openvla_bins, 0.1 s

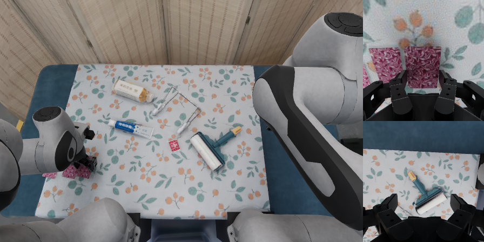R 254 -22 629, -1 39 92, 1 92 -39, 85. L -382 180 837, -5 62 79, 98 20 -9, 52. Camera 884, -1 -39 -92

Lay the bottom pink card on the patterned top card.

128 128 128 128 128 128 255 117 128 129 128 128 128 126
